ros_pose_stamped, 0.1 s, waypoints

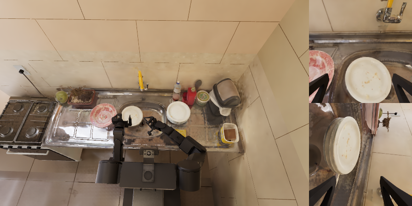R 460 54 53, 46 86 -23, 9 21 97, 70. L 441 226 173, 93 -1 -37, -1 -100 -1, 99. Camera -90 -38 1305, 50 2 -87, 2 -100 -1
right_pose: {position: {x: 0.4597, y: 0.0541, z: 0.0532}, orientation: {x: 0.184, y: 0.763, z: 0.599, w: 0.157}}
right_gripper: {position: 0.0699}
left_pose: {position: {x: 0.4415, y: 0.2261, z: 0.1726}, orientation: {x: -0.827, y: 0.008, z: -0.563, w: 0.001}}
left_gripper: {position: 0.0993}

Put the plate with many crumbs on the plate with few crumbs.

right_pose: {position: {x: 0.4554, y: 0.0504, z: 0.0698}, orientation: {x: 0.180, y: 0.759, z: 0.604, w: 0.162}}
right_gripper: {position: 0.0711}
